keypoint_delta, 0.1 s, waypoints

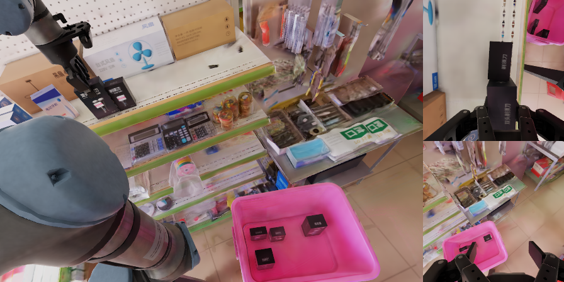R 415 327 180, 15 87 48, 96 0 -29, 88. L -436 364 508, 0 100 0, 38 0 -93, 40. Camera 463, -13 80 59, 99 16 0

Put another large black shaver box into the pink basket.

L499477501486500535516500462
